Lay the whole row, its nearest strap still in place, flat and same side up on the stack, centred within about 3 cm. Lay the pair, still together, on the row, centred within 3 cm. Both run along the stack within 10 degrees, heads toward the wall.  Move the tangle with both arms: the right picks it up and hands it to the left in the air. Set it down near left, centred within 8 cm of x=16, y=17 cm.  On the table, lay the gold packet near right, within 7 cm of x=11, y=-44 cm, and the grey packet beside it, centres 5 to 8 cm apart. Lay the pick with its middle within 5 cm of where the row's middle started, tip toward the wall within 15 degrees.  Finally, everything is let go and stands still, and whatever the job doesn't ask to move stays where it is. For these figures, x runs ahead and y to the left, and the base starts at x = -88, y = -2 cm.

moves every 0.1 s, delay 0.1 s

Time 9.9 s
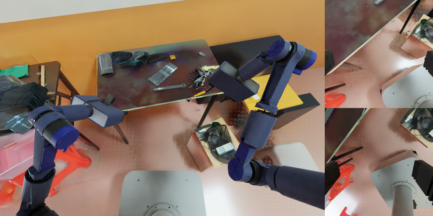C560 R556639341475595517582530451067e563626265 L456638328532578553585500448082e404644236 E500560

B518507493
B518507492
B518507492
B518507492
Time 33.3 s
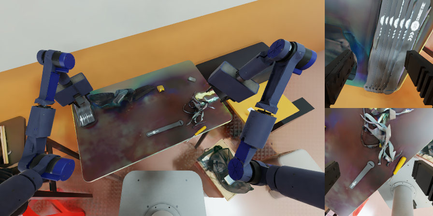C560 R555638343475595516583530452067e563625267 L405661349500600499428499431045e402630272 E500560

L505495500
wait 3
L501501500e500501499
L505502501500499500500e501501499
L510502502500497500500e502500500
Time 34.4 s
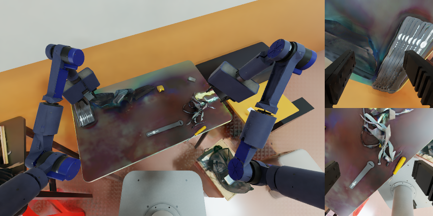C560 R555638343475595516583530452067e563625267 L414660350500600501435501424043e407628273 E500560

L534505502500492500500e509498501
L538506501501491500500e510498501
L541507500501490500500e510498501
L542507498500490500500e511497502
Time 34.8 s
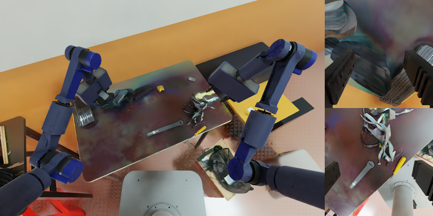C560 R555638343475595516583530452067e563625267 L430662352500600502447502415043e411627274 E500560

L544507496500489499500e512497501
L546508495500488499500e512496501
L546509492500488499500e513496501
L546509490500487499500e513496500
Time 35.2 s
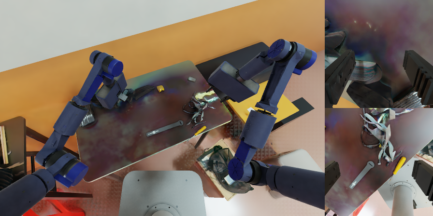C560 R555638343475595516583530452067e563625267 L449666350501600502464503407043e416625274 E500560

L545509489499487500500e514495501
L544510487499487500500e514495501
L543510485500487499500e513496499
L541510484499487500500e513496499
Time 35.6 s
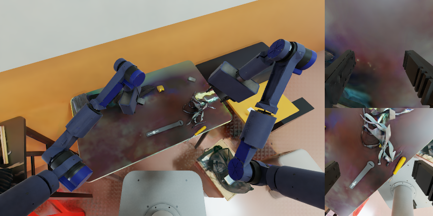C560 R555638343475595516583530452067e563625267 L471670345501600502488503401043e423623275 E500560

L539510482499486500500e514495500
L537510482499487500500e512497498
L533510483499488500500e512496499
L530509483500488500500e511497498
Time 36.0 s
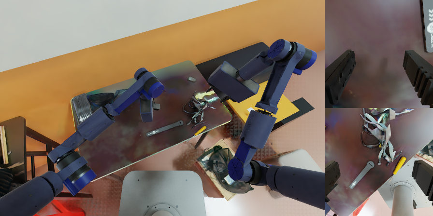C560 R555638343475595516583530452067e563625267 L485674338501600501507501400043e428622274 E500560

L528509483500488500500e510497498
L525509484499489500500e510496499
L521507485499490500500e509497499
L518506487500492501500e508497499
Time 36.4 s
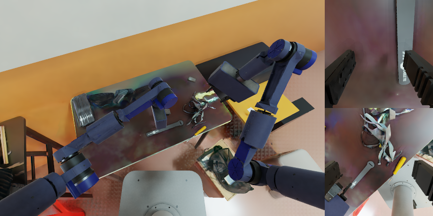C560 R555638343475595516583530452067e563625267 L496678331501600501525501403043e432620274 E500560

L515506489500493501500e507497499
L511504491499494500500e505498499
L508503494500496500500e503499499
L505502496e502500499
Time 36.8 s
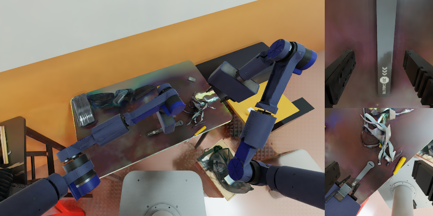C560 R555638343475595516583530452067e563625267 L502680327500600500535500406043e434619273 E500560

L502501498e501500499
hold
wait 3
L501506499e500501499
L502515497e502502496
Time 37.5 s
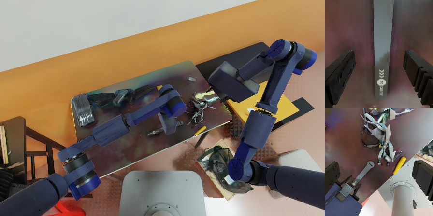C560 R555638343475595516583530452067e563625267 L503680326500600501536501407043e435619273 E500560

L502516497e502503495
L501509498e501501498
L501502499
hold
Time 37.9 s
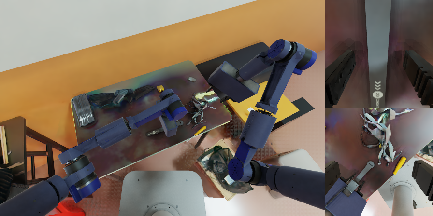C560 R555638343475595516583530452067e563625267 L504685325500600501536501407043e435620272 E500560

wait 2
L499502500
L499503500
L500503500
L500503500
L500503500
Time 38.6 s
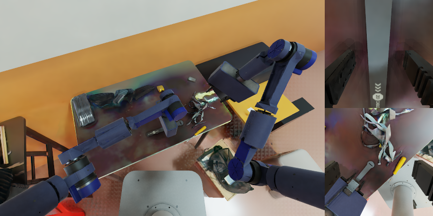C560 R555638343475595516583530452067e563625267 L504686326500600501536501407043e435620272 E500560

L501503500
L500503500e496498505
L500503500e495498506
L499502501
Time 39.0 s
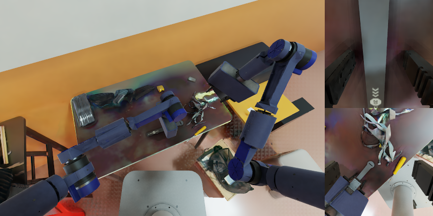C560 R555638343475595516583530452067e563625267 L503688325499600500536501407043e435619273 E500560

L500502500
L500503499
L500504499
L500503500
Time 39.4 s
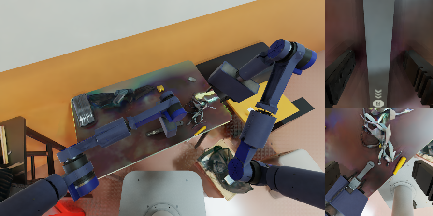C560 R555638343475595516583530452067e563625267 L504688326500600501536501407043e434619273 E500560

L500502500
L500503500
L500500500
L500500500
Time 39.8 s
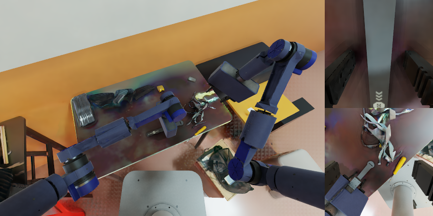C560 R555638343475595516583530452067e563625267 L504688326500600501536501407043e435619273 E500560

hold
hold
L500501500500500500466
L500501500500500500466
L499497501500500500479
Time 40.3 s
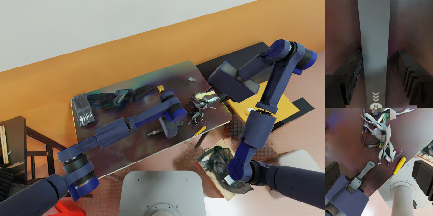C560 R555638343475595516583530452067e563625267 L505688325501600500536500407025e434619273 E500560

L498494501501500501491
L499485500500500500491
L500479500500500500491
L486468504500492500490
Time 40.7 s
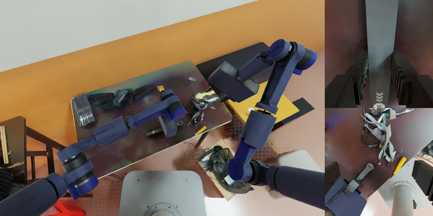C560 R555638343475595516583530452067e563625267 L503683325499600500536501407019e433619274 E500560

L473459507500484500490
L468457509500482500490
L468457508500482500490e481499511
L482476505500491500490e488498508
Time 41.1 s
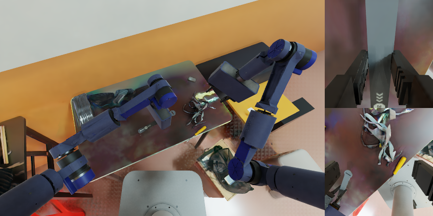C560 R555638343475595516583530452067e563625267 L493667328499600500557500418019e428619277 E500560

L495495502
hold
hold
L492501505500495500490e496502500
L467503520500483499490e484506500
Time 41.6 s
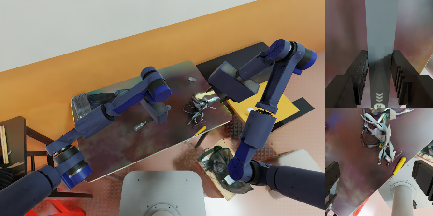C560 R555638343475595516583530452067e563625267 L489663330500600500562500422019e422619279 E500560

L434505535499469499490e468510500
L404506544498457499490e457512499
L380507544499449500490e449513496
L367506535500446501490e446512493
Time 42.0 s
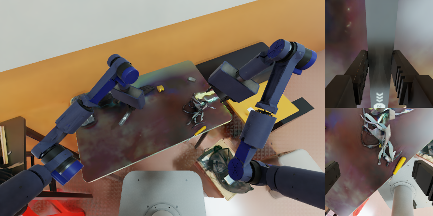C560 R555638343475595516583530452067e563625267 L456664345501600499593498464019e410623278 E500560

L365503522500447501490e448510490
L377501510500453501490e454507489
L404500501500464501490e465504491
L442499498500479501490e479502494
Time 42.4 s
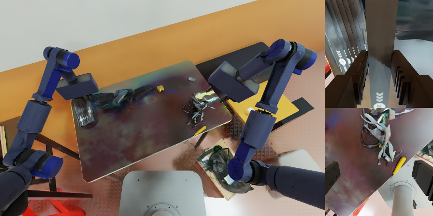C560 R555638343475595516583530452067e563625267 L398665352500600500590500544019e390627274 E500560

L478500499500492500490e492501498
L496500499
hold
hold
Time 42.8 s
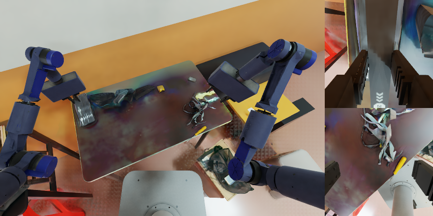C560 R555638343475595516583530452067e563625267 L392665352500600500587500549019e387627272 E500560

hold
L501517502e506504496
L503549503e517512488
L504554499e519513485
L503527497e510507492
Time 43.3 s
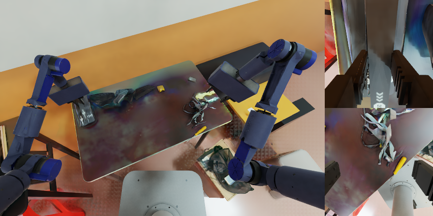C560 R555638343475595516583530452067e563625267 L393677353500600500587500550019e390629270 E500560

L501506499
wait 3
L500501500
L500503500
L500504500
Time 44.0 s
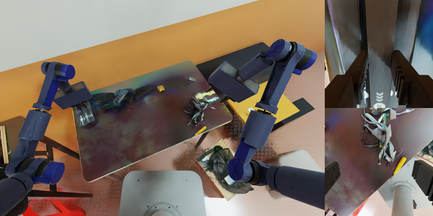C560 R555638343475595516583530452067e563625267 L394682352500600500587500550019e392631268 E500560

L500503500
L500502499
L500503499
L500504500
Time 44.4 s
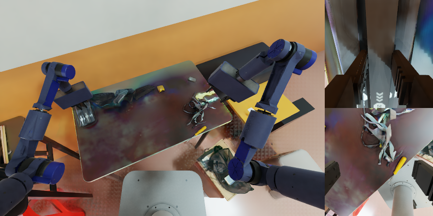C560 R555638343475595516583530452067e563625267 L394682353500600500587500550019e392631268 E500560

L500503500
L500503499
L500504500
L500504500
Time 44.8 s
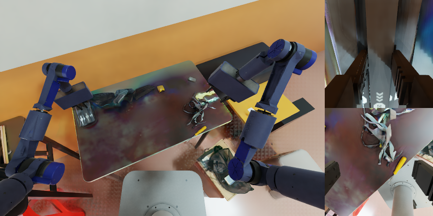C560 R555638343475595516583530452067e563625267 L394683353500600501587499550019e392631268 E500560

L500500500
hold
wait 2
L500501500500500500514
L500501500500500500510
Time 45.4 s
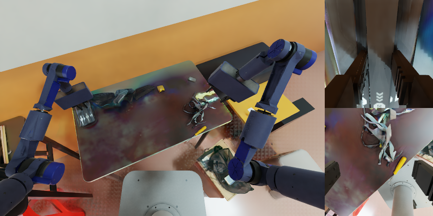C560 R555638343475595516583530452067e563625267 L394683353501600501587499550022e392631268 E500560

hold
hold
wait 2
L500497499
L500493499
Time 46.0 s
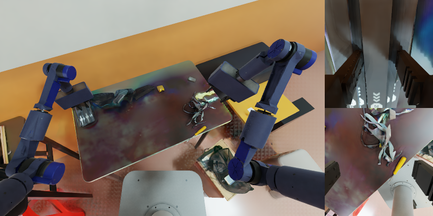C560 R555638343475595516583530452067e563625267 L394683353500600501587499550029e392631268 E500560

L500485500
L500479500
L506479497502508499511
L512480495503516499511
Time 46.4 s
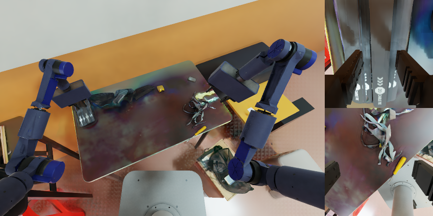C560 R555638343475595516583530452067e563625267 L394677352500600501588500547032e392631269 E500560

L508490496502509499500
L501499498
hold
hold
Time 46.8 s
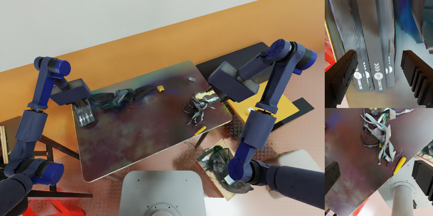C560 R555638343475595516583530452067e563625267 L396672351501600504593497537039e391631268 E500560

hold
B500500506
B500500511
B499500515
B499500519
B498500520
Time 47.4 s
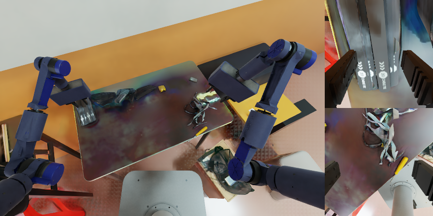C560 R555638344475595516583530453067e563625267 L396672351501600504593497538039e391631268 E500560

B498500520
B498501520
B498501520
B497501521
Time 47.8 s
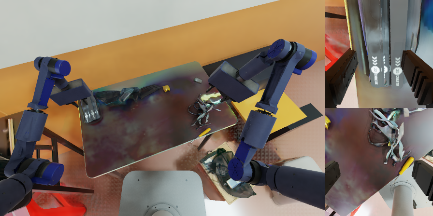C560 R555639344475595516582530452067e562627267 L396674354501600503593497536039e390632271 E500560

B497501521
B497502521
B497502521
B497502520
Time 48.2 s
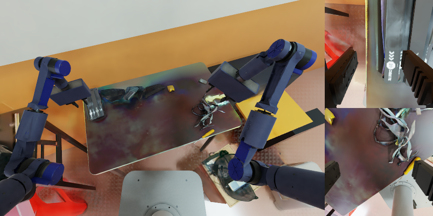C560 R555639344475595516582530452067e562627267 L396674354501600503593497536039e390632271 E500560

B497501520
B497501520
B497501521
B497502521
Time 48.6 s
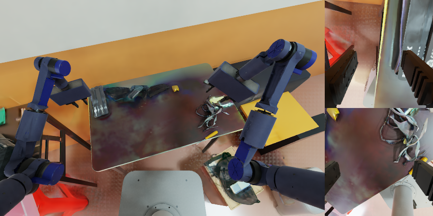C560 R553637346475595516583530453067e560624269 L393671353501600504593497537039e389630270 E500560

B497502521
B497502520
B497502520
B498502520
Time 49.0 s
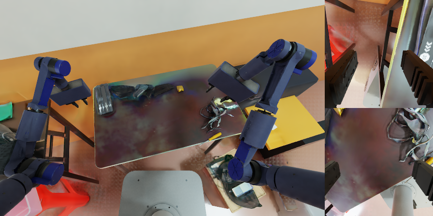C560 R551637344475595516583530453067e559624267 L392671351501600504593497538039e388630268 E500560

B498501520
B497501521
B497501521
B497502521
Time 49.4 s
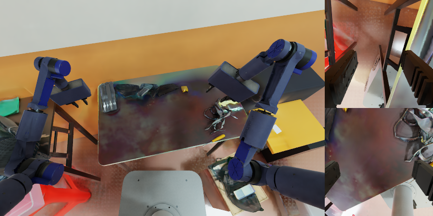C560 R551637344475595516583530453067e559624267 L392671351501600504593497538039e388630268 E500560

B498502515
B498502509
hold
hold
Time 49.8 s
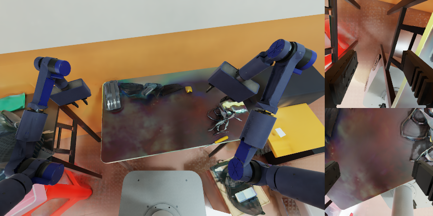C560 R556638342475595516582530452067e563625266 L397672351501600503593497537039e391631268 E500560

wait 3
R499500500e501501500
R496498501e505502501
R491497502500500498500e511502504
R487496503500501496500e517503506
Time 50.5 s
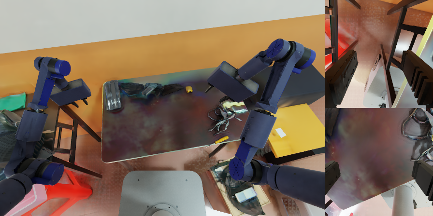C560 R554637343476596516582529451067e566625267 L397672351501600503593497536039e391631268 E500560

R485498501500501495500e521503508
R485501499499501494500e525502510
R487505495498501493500e529501512
R490510492497502491500e533500512
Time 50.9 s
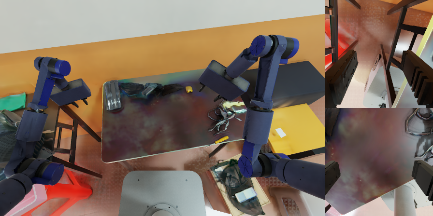C560 R548637342483597515583522449067e574626270 L397672351501600503593497536039e391631268 E500560

R495516489497504489500e535498513
R502521486496505488500e537497512
R510525483496506487500e538495512
R518527482496507486500e538494511
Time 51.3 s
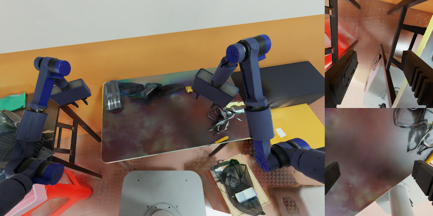C560 R546644337500599510581506441067e589625275 L397672351501600503593497536039e391631268 E500560

R524529481496508485500e536492511
R529528482497509485500e535491509
R533525484497509486500e532491508
R533522486498508488500e528491506
